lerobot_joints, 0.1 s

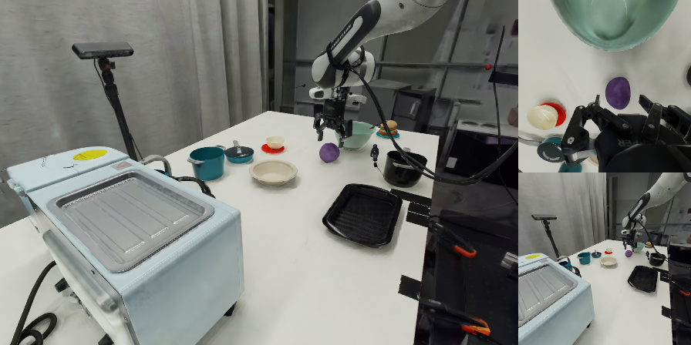R joints -17 37 -18 -97 16 132 -114, 568 -366 64, 0 0 -100, -95 31 0, 88. Camera 294 533 427, 48 -74 -47, -84 -54 -2
{"j1.pos": -16.9, "j2.pos": 37.5, "j3.pos": -18.2, "j4.pos": -97.1, "j5.pos": 15.6, "j6.pos": 132.2, "j7.pos": -113.6, "grip.pos": 100}

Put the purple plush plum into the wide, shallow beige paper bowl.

{"j1.pos": -17.2, "j2.pos": 38.6, "j3.pos": -17.7, "j4.pos": -97.6, "j5.pos": 16.1, "j6.pos": 133.8, "j7.pos": -114.0, "grip.pos": 100}
